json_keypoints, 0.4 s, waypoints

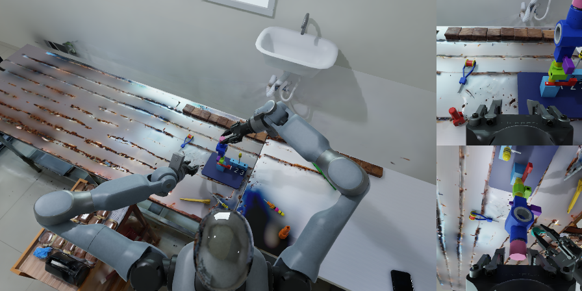R 572 26 258, 7 70 -71, -100 8 -1, 36. L 506 152 131, 66 -26 -71, -36 -93 0, 43. Camera -125 12 1229, 56 2 -83, 7 -100 2
{"right": {"points": [564.1, -59.0, 343.3, 599.8, 23.3, 258.8, 544.1, 27.7, 258.1]}, "left": {"points": [427.6, 182.5, 216.0, 495.0, 122.6, 130.8, 517.7, 181.2, 130.8]}}

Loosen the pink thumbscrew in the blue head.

{"right": {"points": [536.9, -53.0, 342.7, 592.9, 16.4, 257.5, 539.3, 35.9, 257.2]}, "left": {"points": [427.5, 182.7, 215.8, 494.8, 122.4, 130.6, 517.8, 181.7, 130.6]}}
